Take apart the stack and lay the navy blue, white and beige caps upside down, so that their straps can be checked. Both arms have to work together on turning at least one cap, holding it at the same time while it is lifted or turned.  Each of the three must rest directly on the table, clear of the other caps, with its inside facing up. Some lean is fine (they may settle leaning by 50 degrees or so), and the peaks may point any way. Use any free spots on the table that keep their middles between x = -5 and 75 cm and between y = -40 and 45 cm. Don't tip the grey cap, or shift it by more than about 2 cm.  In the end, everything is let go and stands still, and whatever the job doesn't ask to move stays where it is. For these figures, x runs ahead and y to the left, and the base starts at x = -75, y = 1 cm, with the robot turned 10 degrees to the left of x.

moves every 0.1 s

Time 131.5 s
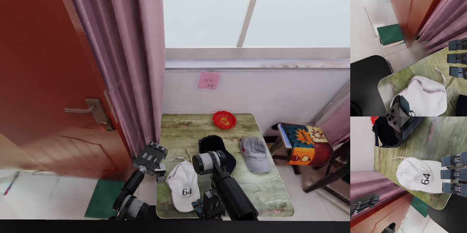C549 R540715322469542585556436552099e554625258 L476711340486596474469521593114e437628234 E500548

R495504489502500501500e507506487
R495505490502500501505
R494507489502500501505
R494507489
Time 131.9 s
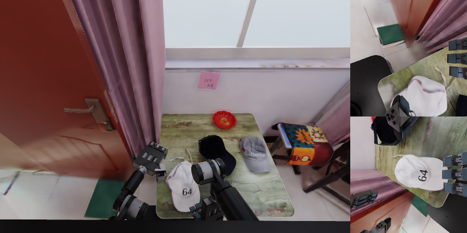C549 R538717318469539586557435550104e556626252 L476711340486596474469521593114e437628234 E500548

R494506488502501501500
R494506489
R493507488502500501500
R493506489
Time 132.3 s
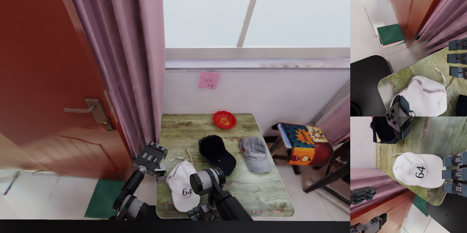C549 R535720313469536588558434548103e557626247 L476711340486596474469521593114e437628234 E500548

R495505491501500500500
R494507493502500501500
R492508493503500501500
R492508491
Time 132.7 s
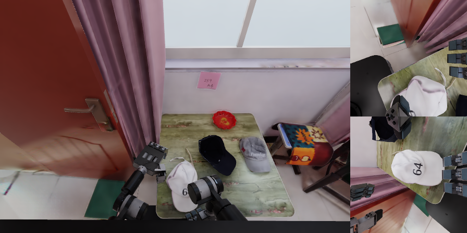C549 R533722310469533589559433545103e557626243 L476711340486596474469521593114e437628234 E500548

R492508492502500501500
R491509493503500502500
R491509493
R492508493502500501500
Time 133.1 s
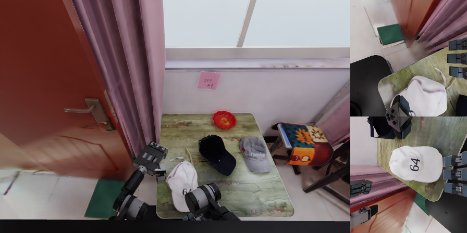C549 R529726307469530590560433543103e558627241 L476711340486596474469521593114e437628234 E500548

R493507494
R494507494502501501500
R494507495
R494506495
